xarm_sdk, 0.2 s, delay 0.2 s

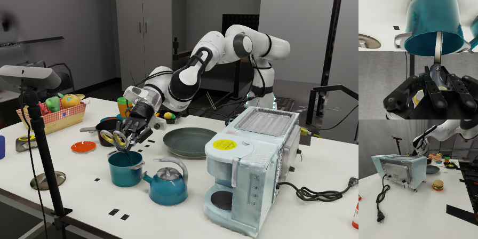R 920 -246 128, 84 1 -55, -2 100 -1, 28. Camera 1616 296 555, -84 -41 -36, -44 90 0
arm.set_servo_cartesian([919.7, -246.2, 128.3, -179.3, 56.8, -178.3])
arm.set_gripper_position(274)

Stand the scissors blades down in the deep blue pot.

arm.set_servo_cartesian([916.3, -249.1, 108.3, -178.1, 57.4, -177.6])
arm.set_gripper_position(0)
